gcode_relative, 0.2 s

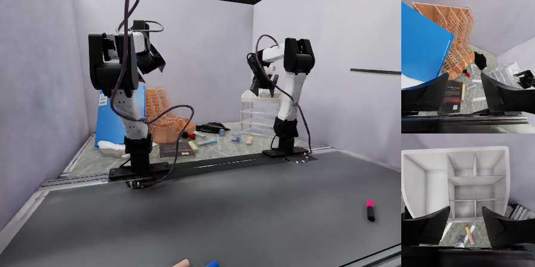R 328 -418 247, 42 -69 -59, -85 -53 1, 87. L 282 226 346, 94 -17 -28, 0 -86 52, 87. Camera -677 316 307, 92 -31 -24, -32 -95 0

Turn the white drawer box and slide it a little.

T1 G91 G1 X1.3 Y-1.0 Z-2.5 A0.2 B-0.3 C0.0 S85.7
